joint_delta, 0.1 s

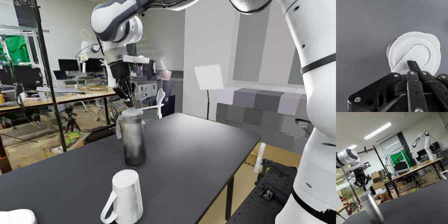R joints -6 28 23 -86 -12 97 -10, 606 114 262, -24 -10 -97, -47 88 2, 2. Camera 20 426 430, 71 -63 -30, -66 -75 0

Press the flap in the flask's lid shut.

R498493497469484529492499
